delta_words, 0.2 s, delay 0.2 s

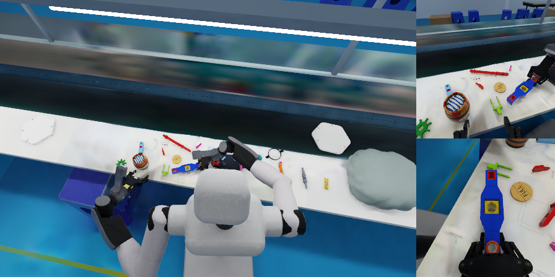R -87 1258 486, -63 77 -12, -19 0 98, 28. L -385 1120 387, 33 58 75, 92 -1 -40, 70. Camera 1297, -2 88 47, 100 2 0

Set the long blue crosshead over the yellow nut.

R down 6 near 1 tipaway 0 close 28
